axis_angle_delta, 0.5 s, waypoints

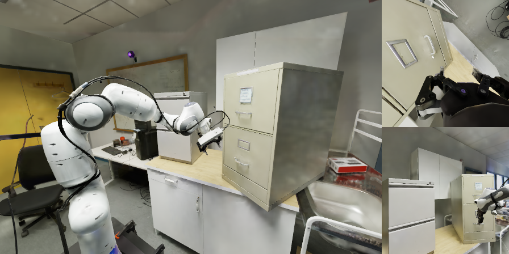R 597 -236 293, 47 -17 -87, -59 67 -45, 87. Camera -160 -561 635, 82 53 -21, 54 -84 -3

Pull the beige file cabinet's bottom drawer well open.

position: 4.2 -12.7 -3.2; rotation: -0.80 0.02 0.61 19.0
